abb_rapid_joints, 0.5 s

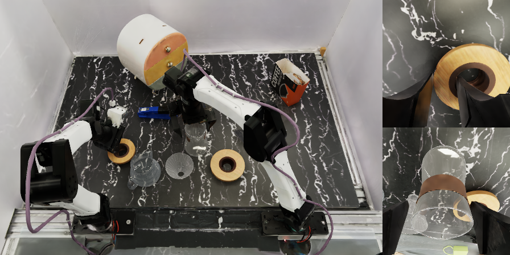R joints 46 128 120 -76 3 31, 293 10 111, 13 3 -99, 26 -97 1, 89. L joints 6 84 41 -26 14 29, 274 310 29, 38 -20 -90, -43 -90 2, 31. Camera -210 -15 952, 52 4 -85, 1 -100 -4
T_ROB_R: MoveAbsJ [46.3,128.3,120.2,-75.7,3.5,30.9], vmax, fine, tool0;
T_ROB_R: g_MoveTo 88.6;
T_ROB_L: MoveAbsJ [6.3,84.2,40.9,-25.6,14.0,28.8], vmax, fine, tool0;
T_ROB_L: g_MoveTo 31.3;

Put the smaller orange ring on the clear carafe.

T_ROB_R: MoveAbsJ [47.8,122.0,124.7,-83.5,5.0,32.3], vmax, fine, tool0;
T_ROB_R: g_MoveTo 88.5;
T_ROB_L: MoveAbsJ [-4.9,82.0,67.7,-52.6,8.8,16.4], vmax, fine, tool0;
T_ROB_L: g_MoveTo 0.0;
